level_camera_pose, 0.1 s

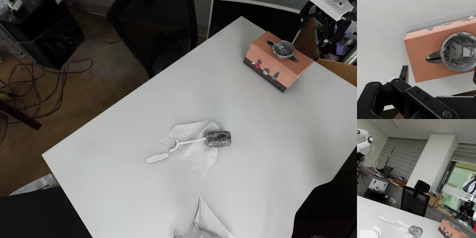R 457 475 554, 0 100 0, -44 0 90, 88. Camera 722, 0 89 45, 100 0 0
R614619389500600500456500590088

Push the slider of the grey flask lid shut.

done
